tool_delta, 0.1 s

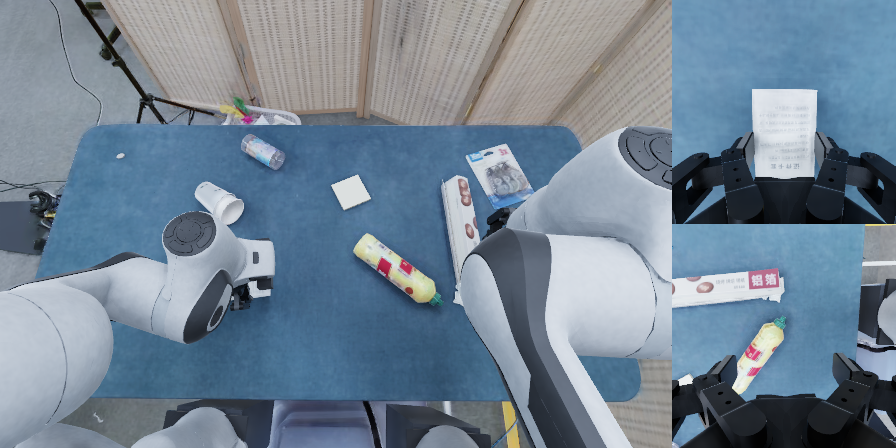R 241 554 137, -1 100 -2, -4 -2 -100, 85. L -195 780 167, 0 100 0, 11 0 -99, 52. Camera 856, 0 93 37, 100 0 0

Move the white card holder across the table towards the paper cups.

L436449509500500503490
